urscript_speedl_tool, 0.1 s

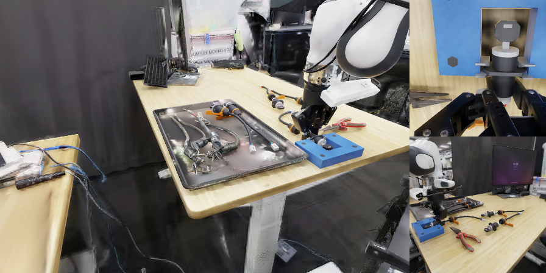R 296 327 581, 5 100 7, -93 7 -36, 27. Camera 346, -1 48 88, 100 3 0

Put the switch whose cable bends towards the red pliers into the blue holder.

speedl(in_tool([0.005, 0.002, 0.012, 0.00, 0.00, 0.00]), a=5)
rq_move(139)
